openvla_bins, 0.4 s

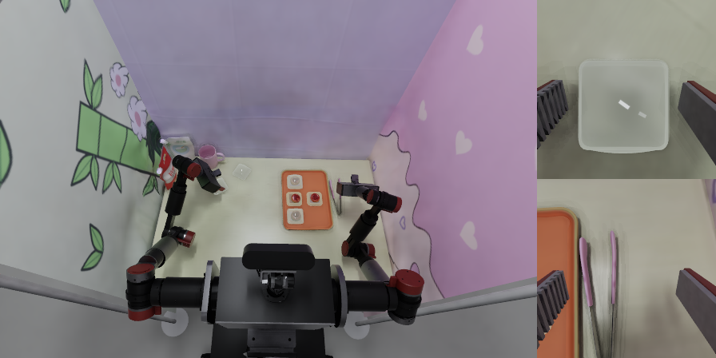R 346 29 1254, 1 -10 99, 100 5 -1, 70. L -230 16 1343, 34 27 90, 50 76 -42, 69. Camera 1220, 2 -49 -87

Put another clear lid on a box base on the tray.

128 128 128 128 128 128 255 129 130 131 129 129 128 254
